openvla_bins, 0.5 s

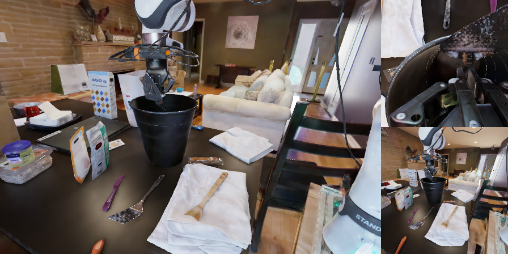R -116 -96 674, -1 93 36, -96 -10 25, 11. Camera 487, 4 -92 -40

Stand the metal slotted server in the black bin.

131 169 160 64 101 136 0
